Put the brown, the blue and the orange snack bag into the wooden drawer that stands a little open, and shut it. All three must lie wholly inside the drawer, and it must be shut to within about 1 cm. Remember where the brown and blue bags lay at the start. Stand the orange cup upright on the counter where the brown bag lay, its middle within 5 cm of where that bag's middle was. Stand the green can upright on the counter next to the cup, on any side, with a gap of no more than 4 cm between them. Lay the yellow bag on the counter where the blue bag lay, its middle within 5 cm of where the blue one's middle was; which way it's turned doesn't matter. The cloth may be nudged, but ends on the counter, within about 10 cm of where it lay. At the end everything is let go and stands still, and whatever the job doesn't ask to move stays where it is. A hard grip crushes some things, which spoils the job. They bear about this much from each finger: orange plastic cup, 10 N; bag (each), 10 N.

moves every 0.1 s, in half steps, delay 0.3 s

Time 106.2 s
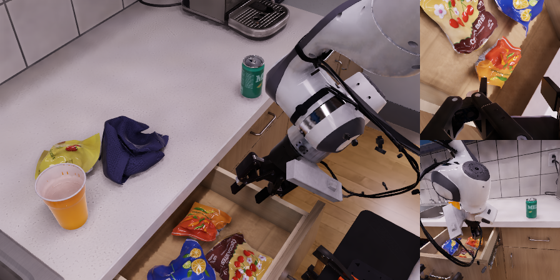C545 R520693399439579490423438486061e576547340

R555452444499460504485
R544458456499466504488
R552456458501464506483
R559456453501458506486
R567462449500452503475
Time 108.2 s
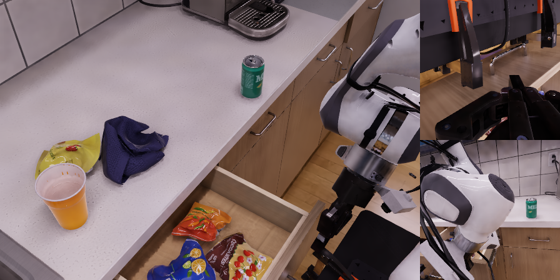C545 R554702372454576454446435447000e581548345

R493520518
R493518518
R493514518
R495508516
R495504516
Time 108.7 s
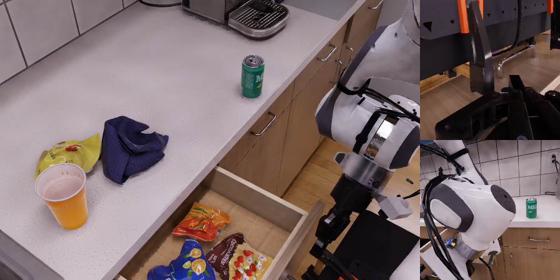C545 R554707372454576454446435447000e577550351

R493500518
R492498517
R492496517
R492496517
R494496513
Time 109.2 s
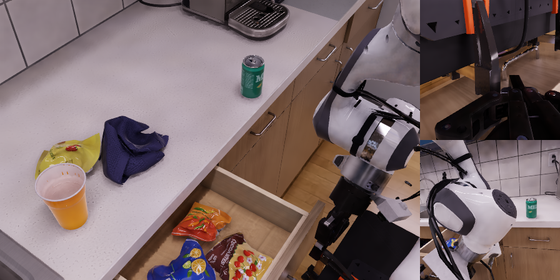C545 R555709372454576453446434447000e575551353

R495496509
R499496504
R500496503
R502496501
R500496500
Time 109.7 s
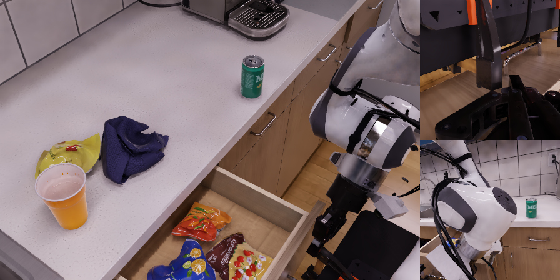C545 R553709374455577454446436445000e575551353

R500496500
R500496500
R498496499
R498496499
R498496499
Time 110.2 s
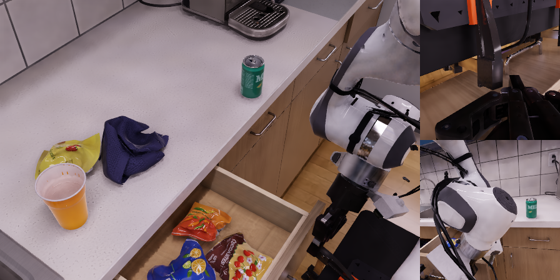C545 R554709375455577454445436446000e575551353

R500496497
R501498496
R501498496
R502498494
R502500494
R486500504
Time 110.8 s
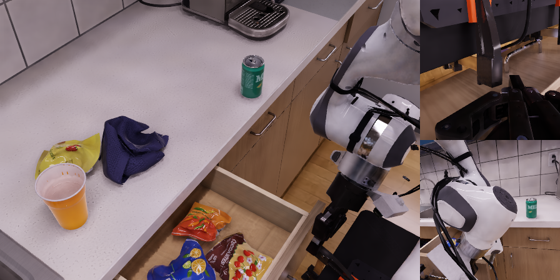C545 R553708375455577455445436446000e575551353

R472502516
R456504529500502503500
R443506539499506504500
R428512550496518512500
R417518559492530519500
R403520568490538525500
R400524573490540531500
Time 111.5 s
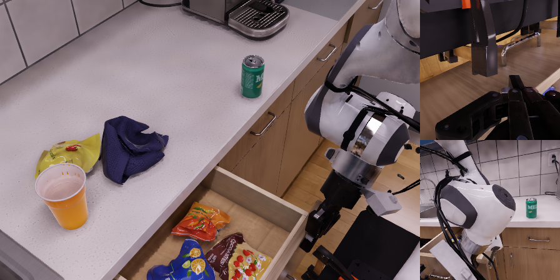C545 R549708377453577456445436447000e574552353

R401528574492540532500
R403532576492540532500
R406534575493540531500
R407536577493540531500
R406538578495542532500
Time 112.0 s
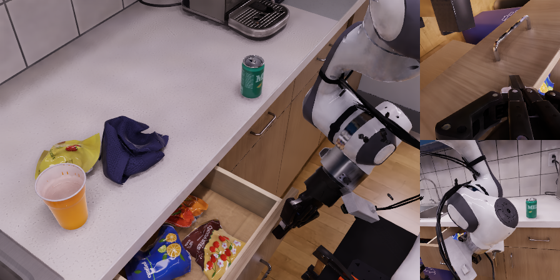C545 R534708386433567467443426465000e569556360

R406538578495542532500
R406540578496542530500
R406540578496542530500
R428536563497530523500
R427536562497532523500
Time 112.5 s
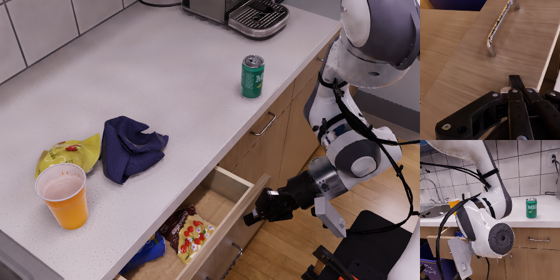C545 R519710397416552485450415484000e565563369

R423536561495534525500
R437534549496528520500
R434536552499528520500
R436536551499528520500
R437534549499528520500
